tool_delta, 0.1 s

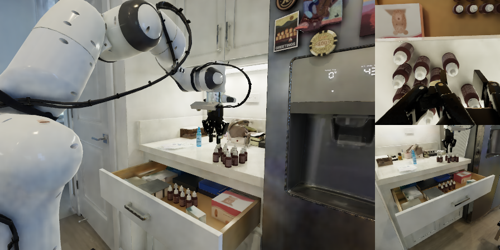R 124 177 885, 0 100 2, -69 -1 72, 39. Camera 278, 0 12 99, 100 0 0

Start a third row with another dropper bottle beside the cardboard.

R496496503502502501499
